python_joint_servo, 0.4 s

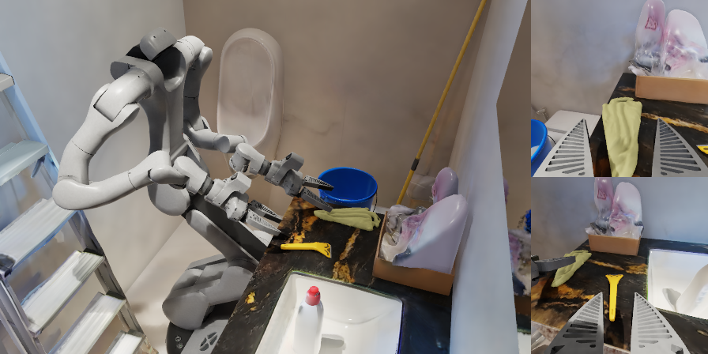R joints -120 -32 4 -155 45 -54 -24, 447 -161 110, 82 20 -54, 24 -97 0, 48. L joints 96 -2 32 -119 -12 37 50, 562 77 77, 89 19 -42, 21 -98 0, 110. Camera 803 -1230 1063, -28 78 -56, 94 34 0
right.servo_j([-2.093, -0.554, 0.074, -2.699, 0.781, -0.938, -0.424])
right.gripper.move(0.048)
left.servo_j([1.683, -0.028, 0.563, -2.070, -0.213, 0.637, 0.877])
left.gripper.move(0.110)

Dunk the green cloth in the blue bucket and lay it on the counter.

right.servo_j([-2.093, -0.554, 0.075, -2.700, 0.782, -0.938, -0.426])
right.gripper.move(0.050)
left.servo_j([1.664, -0.020, 0.544, -1.997, -0.215, 0.585, 0.842])
left.gripper.move(0.104)
